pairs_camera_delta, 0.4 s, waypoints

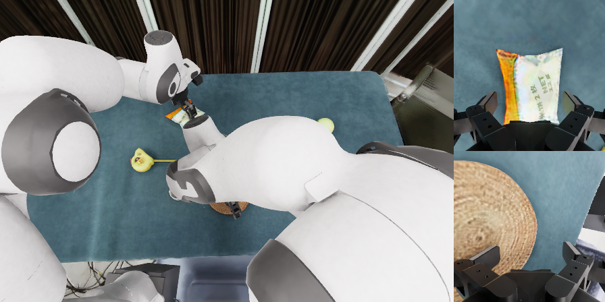R 14 179 781, 27 77 58, 40 46 -79, 85. L -161 -151 900, 2 40 92, 70 65 -30, 85. Camera 818, 0 -37 -93

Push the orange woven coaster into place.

R: position x=+1 y=-2 z=+0 rotation rx=-0.1 ry=+0.1 rz=+0.0 grip=-1 | L: position x=-1 y=+2 z=-4 rotation rx=+0.0 ry=-0.1 rz=+0.0 grip=-1
